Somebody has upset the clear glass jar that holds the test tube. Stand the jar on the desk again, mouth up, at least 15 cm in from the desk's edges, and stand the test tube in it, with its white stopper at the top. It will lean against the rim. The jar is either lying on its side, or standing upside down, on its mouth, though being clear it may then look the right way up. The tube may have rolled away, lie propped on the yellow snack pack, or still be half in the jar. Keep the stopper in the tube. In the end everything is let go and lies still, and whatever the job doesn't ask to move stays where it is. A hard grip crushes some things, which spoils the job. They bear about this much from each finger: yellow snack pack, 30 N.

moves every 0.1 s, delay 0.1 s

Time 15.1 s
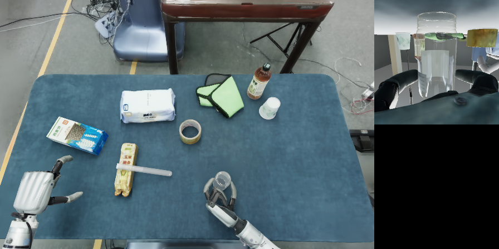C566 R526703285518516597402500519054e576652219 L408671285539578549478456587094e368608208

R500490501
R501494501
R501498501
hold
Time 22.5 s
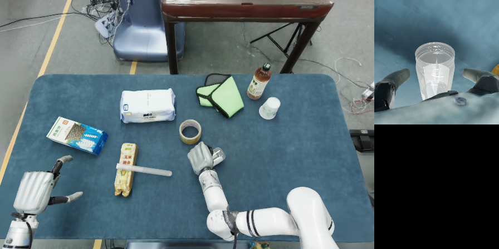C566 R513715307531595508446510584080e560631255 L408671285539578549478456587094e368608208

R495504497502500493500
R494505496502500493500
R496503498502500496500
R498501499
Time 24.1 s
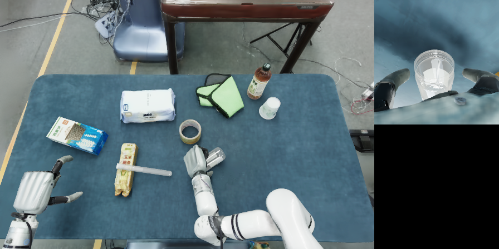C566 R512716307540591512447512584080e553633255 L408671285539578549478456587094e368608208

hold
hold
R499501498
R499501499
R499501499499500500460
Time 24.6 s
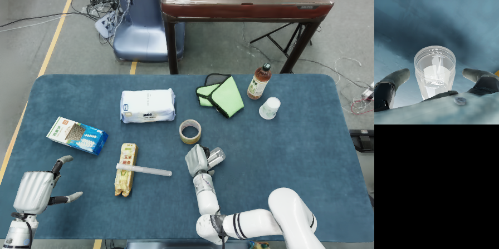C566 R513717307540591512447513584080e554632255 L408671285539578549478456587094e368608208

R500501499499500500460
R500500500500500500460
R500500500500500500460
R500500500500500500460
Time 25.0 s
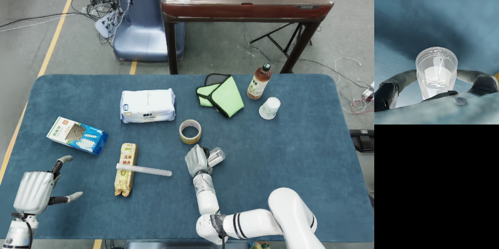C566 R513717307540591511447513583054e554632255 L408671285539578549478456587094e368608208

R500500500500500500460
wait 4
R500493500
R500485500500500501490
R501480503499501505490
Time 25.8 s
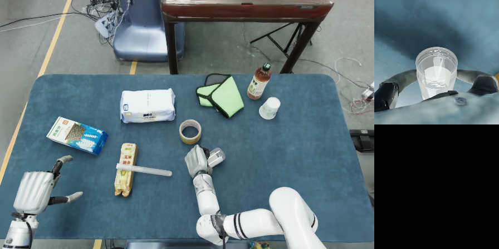C566 R513714306540591511446514583054e556630256 L408671285539578549478456587094e368608208

R501479504497502509490
R503483503494503513490
R503487503493503515490
R504490503493503516490
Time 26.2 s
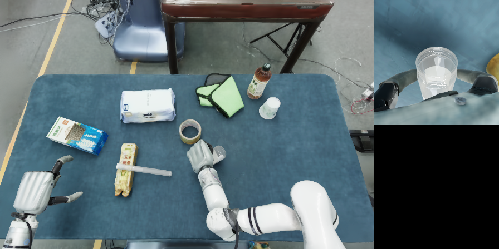C566 R513708307524597503447510584054e566624257 L408671285539578549478456587094e368608208

R503490503493503517490
R503490503493503516490
R503491503493503516490
R503492503493503517490
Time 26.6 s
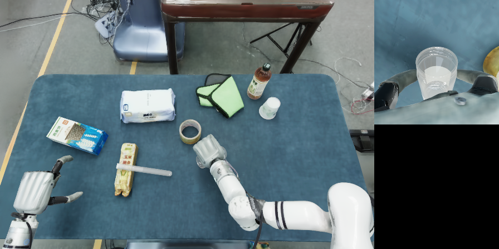C566 R514704308498600492449506586054e579619254 L408671285539578549478456587094e368608208

R503492503493503517490
R504493503493503516490e523494486
R504494503493503516490e520498484
R505495503494502516490
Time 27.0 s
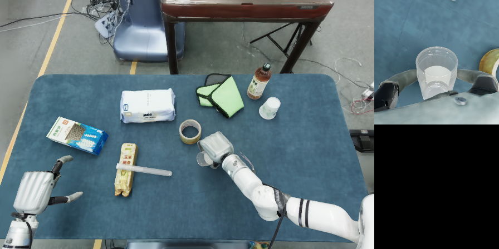C566 R515702308473595482452503588055e588619247 L408671285539578549478456587094e368608208

R505496502493503516490
R504497502493503516490
R502497501493503517490
R503498500493503517490
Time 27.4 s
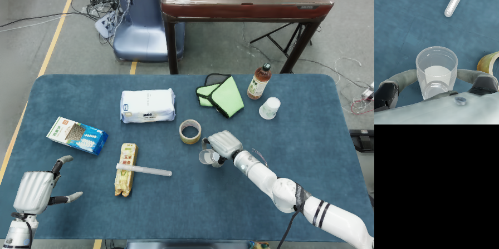C566 R516700308450583475456501590055e594624238 L408671285539578549478456587094e368608208

R503498501493503517490
R502499501493503517490
R502500500492503517490
R502500500492504518490
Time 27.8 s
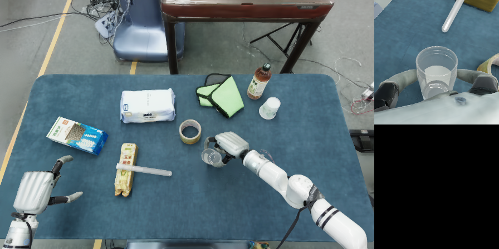C566 R517701308431566469459500591055e593632231 L408671285539578549478456587094e368608208

R502500500493504518490
R502501499493503518490
R502502499492503518490
R500500500495502510490
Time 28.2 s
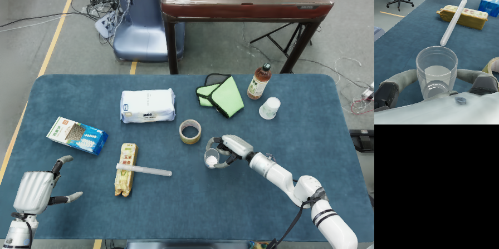C566 R519702308416543467464500593055e589639228 L408671285539578549478456587094e368608208

R497498501499501503490
R497496501
R499498501
R499498501
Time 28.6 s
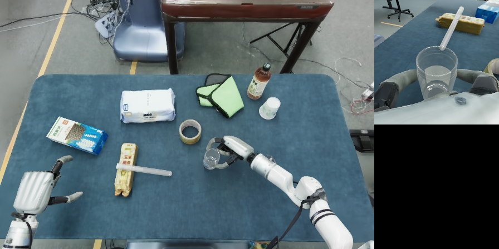C566 R518702307415541467464501593055e587640229 L408671285539578549478456587094e368608208

R500498501
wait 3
R500502500
R500504500
R500506500
R498505500
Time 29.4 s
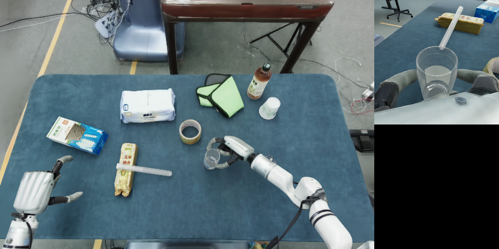C566 R519703308414540468465500594055e587641229 L408671285539578549478456587094e368608208

R498505500
R499505500
R499505500
R499505500
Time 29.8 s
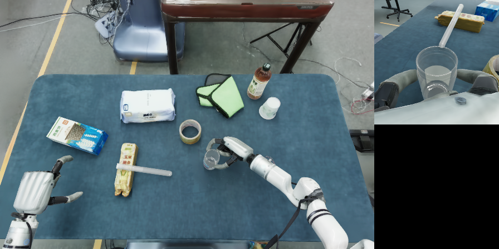C566 R519704308414540468465500594055e585642229 L408671285539578549478456587094e368608208

R500500500
R500500500500500500490
hold
hold
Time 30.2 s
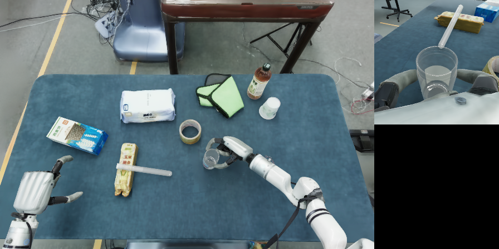C566 R518704308414540468465500594055e585642229 L408671285539578549478456587094e368608208

hold
R500501500500500500537 L508506503497502501460
R500501500500500500537 L516512506494503502460
R500501500500500500525 L523517509491504503474
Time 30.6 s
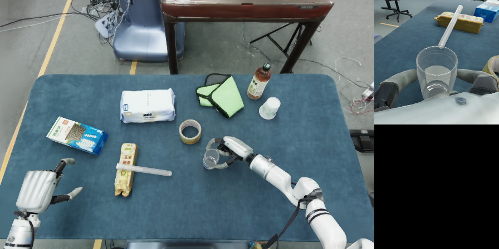C566 R518705308414539468465500594076e585642229 L411673286539581545480460589054e369607210

R500500500500500500506 L525520510489505503489
L520516509492504502500
R503497501 L519517509492504503500
R507495502 L524520510490505503500
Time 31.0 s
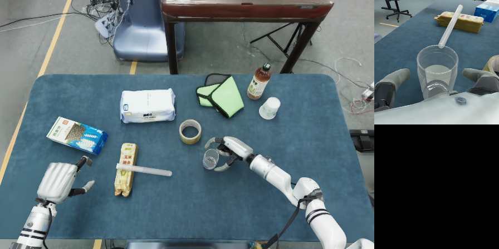C566 R519704308414539468465500594079e585642230 L419681290536588531488471595043e370607218

R508495503 L524517509491505502500
R512491504 L523518508492504502500
R516486506 L524522509491504503500
R515487506 L523519508491504502500
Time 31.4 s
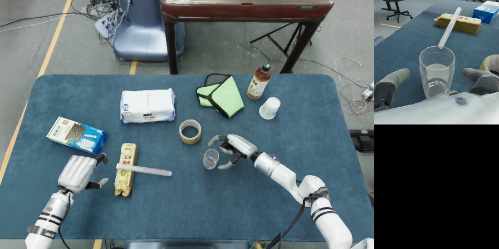C566 R524700310413539469466500594079e588639230 L429689293534593517496483598043e373607227

R513482504 L522518509491504502500
R514475504 L523522511491505503500
R515477504 L522519509492504502500
R519480503 L522520508492504503500
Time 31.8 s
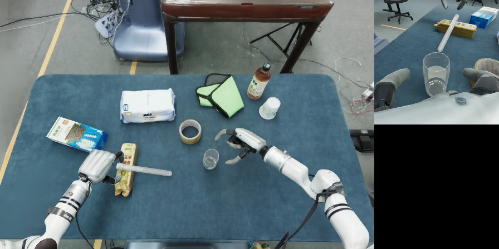C566 R529691312413539468465499594080e593633231 L438697297530595504502495600043e379608237

R521480502 L522521509491504503500
R521481503 L521518507492504502500
R511490501 L511510504496502501500
R510493500 L505504501
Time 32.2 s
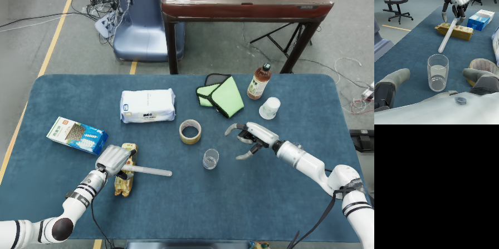C566 R536684314414539469466499594080e597628231 L445704300527596493507505600043e385609244

R512492500
R514493502
R511494501
R508494501
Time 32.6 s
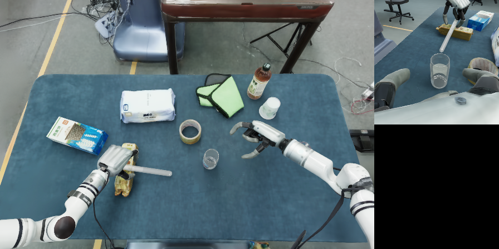C566 R540681313414539468465500594080e598625231 L445704300527596493507505600043e386609245

R507495501
R507495501
R507495501
R507495502
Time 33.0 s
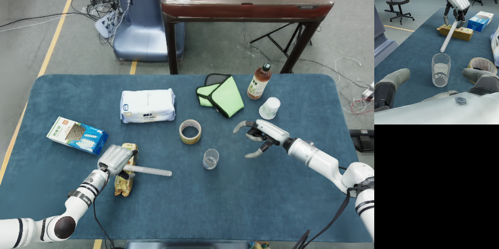C566 R542680314414539468465500594080e599624231 L446704300527596493507505600043e386609245

R505497502
R503498501
hold
hold
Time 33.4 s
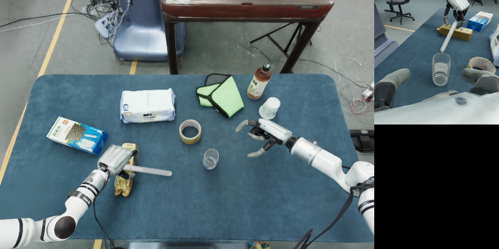C566 R544679314414539468465500594080e599624231 L446704300527596493507505600043e386610245

hold
L500501500
L500503500
L500505500
L501507500
L500505499
L500505498
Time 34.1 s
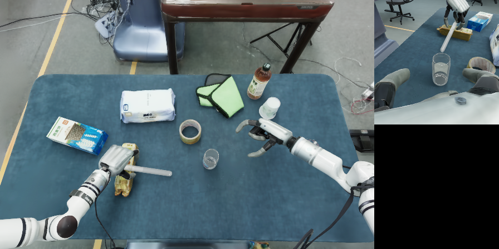C566 R544679314414539468465500594080e599623231 L446706300527596493507505600043e386611245

L500507499
L500506499
L500506499
L500507499
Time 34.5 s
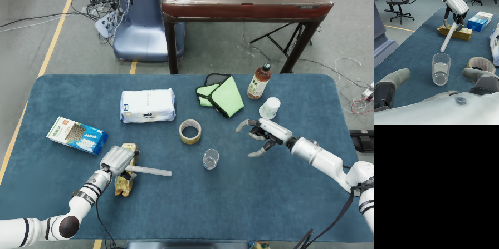C566 R544679314414539468465500594080e599623231 L446708301527596493507505600043e387613245

L500505498
L500505499
L500507500
L500506499
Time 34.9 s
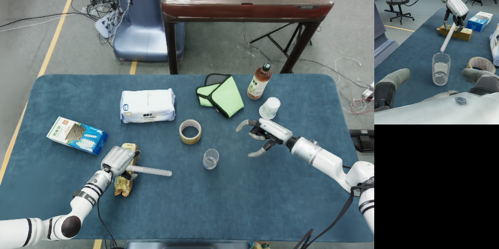C566 R544679314414539468465500594080e599623231 L446711301527596493507505600043e387615245

L500504498
L499504499
L499503499
L499502499
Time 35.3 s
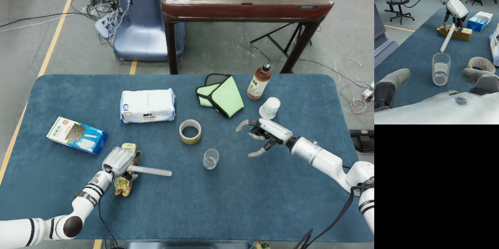C566 R544679314414539468465500594080e599623231 L446712301527596493507505600043e388616245

hold
hold
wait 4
L500500499499500500460
L500500500499500500460
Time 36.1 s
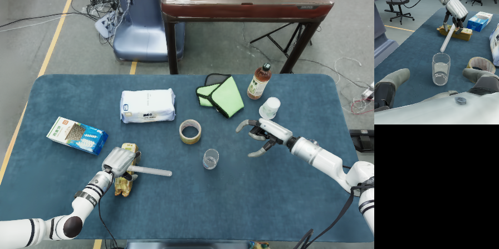C566 R544679314414539468465500594080e599623231 L446712300527596493507506600019e388616244

L500499500500500500486
L500499500500500500486
L500499501500500500486
L499500501
L500500500
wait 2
L501491501
L501483501501501501490
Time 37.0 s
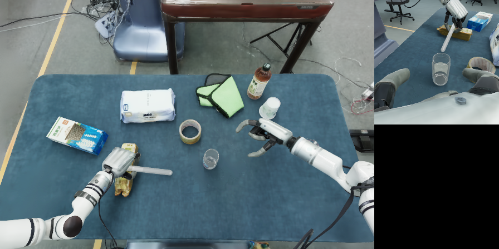C566 R544679314414539468465500594080e599623231 L446711300527596492507506600019e388614245

L508471507504503503490
L514463511505506505490
L523458516507509508490
L526457519509511510490
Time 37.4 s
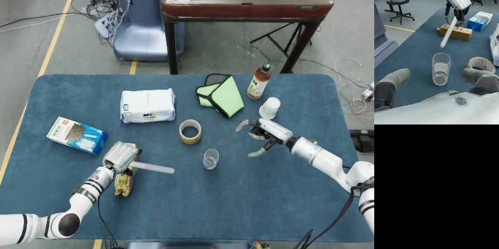C566 R544679314414539468465500594080e599623231 L451698303517598497516500599019e390604250

L531458517509512509490
L529461517510512510490
L529463515510513510490
L529465513509513510490
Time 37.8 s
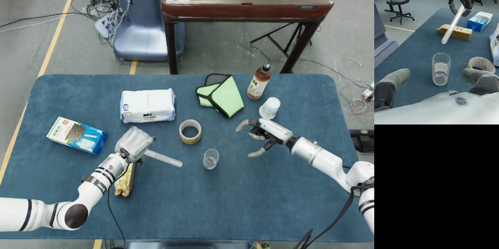C566 R544679314414539468465500594080e599623231 L464681310503600510535490593019e400591257

L530468511509513510490
L531471509509513510490
L530474507509512511490
L529475506509512511490
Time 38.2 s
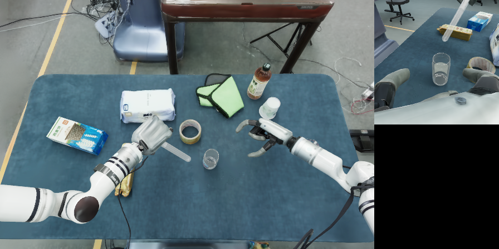C566 R544679314414539468465500594080e599623231 L476669314490596524554485583019e410581260

L530478505509513510490
L529480505509513510490
L529483503509513511490
L529485501509513511490
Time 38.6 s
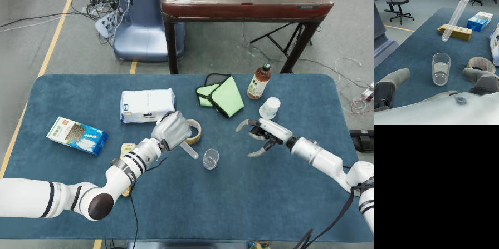C566 R544679314414539468465500594080e599623231 L488660316481590540571484568019e421573261

L529489499509512510490
L530491498509512510490
L530494496509513511490
L530495496509513511490
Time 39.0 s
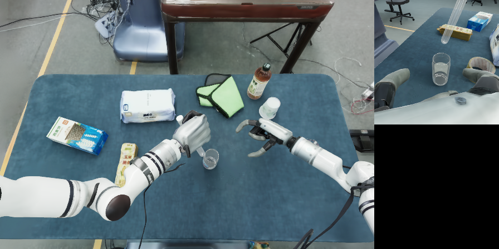C566 R544679314414539468465500594080e599623231 L500655315477579557585488552019e431569260

L527499494508512510490
L523500494507510508490
L519501495505508507490
L511501497503505504490
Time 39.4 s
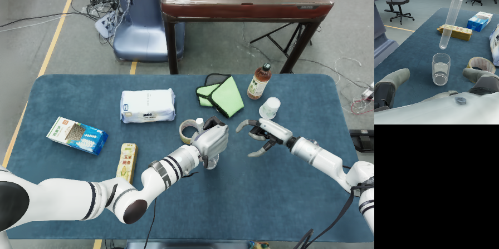C566 R544679314414539468465500594080e599623231 L510655313477570568593494537019e440568259

L508501498502503503490
L508502498503504504490
L510501497503504503490
L508502497502504503490
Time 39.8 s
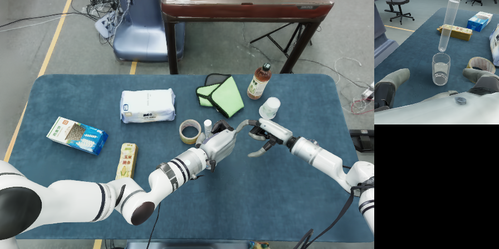C566 R544679314414539468465500594080e599623231 L513656312477566571594497533019e443568258

L508501497502503503490
L508501498503503503490
L508502497502503502490
L505501499502502501490
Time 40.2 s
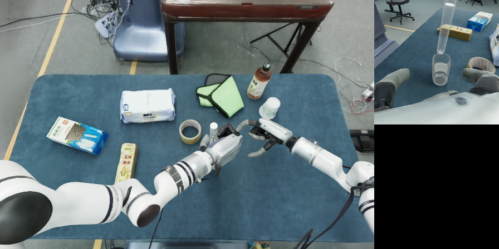C566 R544679314414539468465500594080e599623231 L516656311478563574596500529019e446568258

L503500500
hold
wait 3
L501500501500502502490
L501500502500503503490
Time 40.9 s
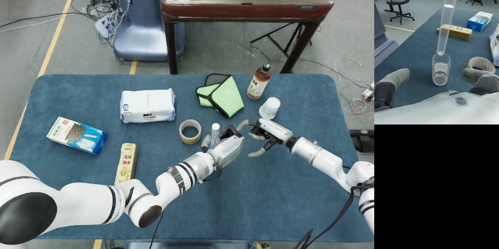C566 R544679314414539468465500594080e599623231 L517656311479562575596501527019e447569258

L501508501
L501517500500501502490
L500528497
L500531498
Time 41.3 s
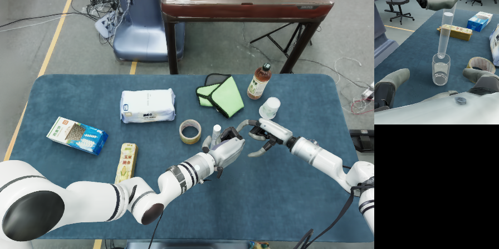C566 R544679314414539468465500594080e599623231 L518662311479561576597503525019e448573259

L499533498498500500490
L499533499
L499530501497500499490
L499526501496501499490
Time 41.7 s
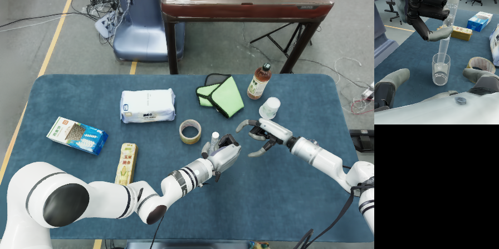C566 R544679314414539468465500594080e599623231 L517675311479563574597503525019e450583262

L499520501497501499490
L500512499
L500510499498500500490
L500510501
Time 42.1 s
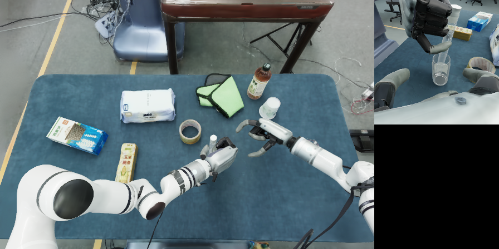C566 R544679314414539468465500594080e599623231 L517681311480566573597503524019e448589263

L499511500497500500490
L500510499
L500508500
L500509499
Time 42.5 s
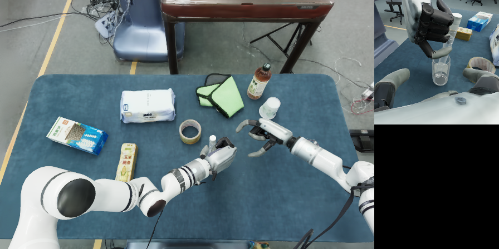C566 R544679314414539468465500594080e599623231 L517684312480567571597503524019e448592264

L499509500498500500490
L499507500
L500503500
hold
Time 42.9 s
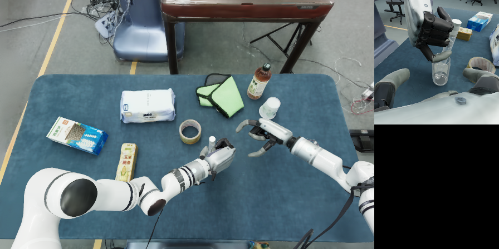C566 R544679314414539468465500594080e599623231 L517687312480568571597503524019e448594264

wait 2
L500504499
L500506500
L499507499
L499508498
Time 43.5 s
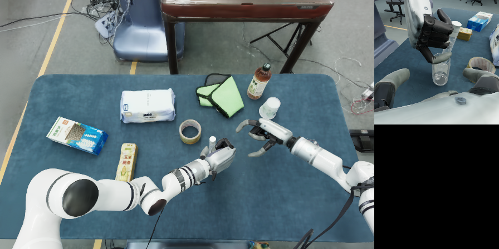C566 R544679314414539468465500594080e599623231 L517687312481568571597502524019e448595264

L500500500500500500490
L500500500
hold
hold
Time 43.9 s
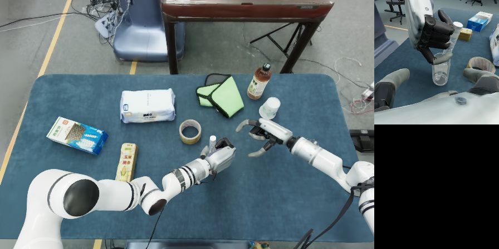C566 R544679314414539468465500594080e599623231 L518688313481568571597502524019e448596264

hold
L500501499500500500536
L500501499500500500536
L500501500500500500522
L500500500500500500506
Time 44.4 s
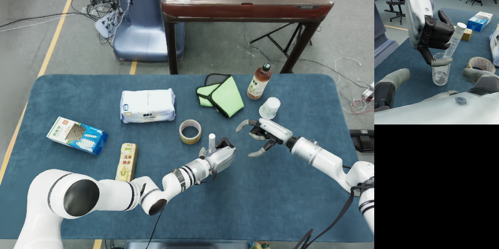C566 R544679314414539468465500594081e599623231 L518688313481568571597502524043e448596264

hold
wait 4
L502498493
L503497486
L506491478
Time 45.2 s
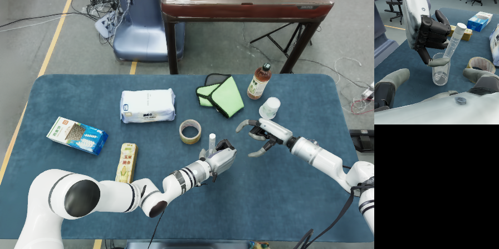C566 R544679314414539468465500594081e599623231 L518688309481568571597502524044e449594263

L507487476
L507488482
L508481477
L510471466
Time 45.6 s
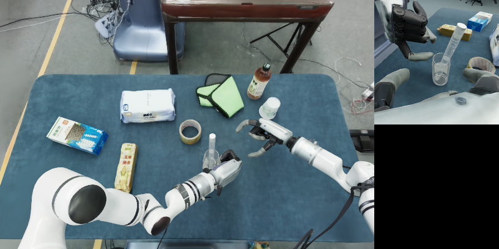C566 R544679314414539468465500594081e599623231 L521682299480568571597503524044e454589261

L509480477
L503493496
L498498503
L499498502
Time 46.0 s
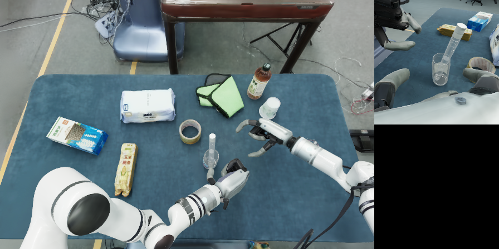C566 R544679314414539468465500594081e599623231 L523677293481568571597502524044e457584259

L499499502
hold
hold
hold
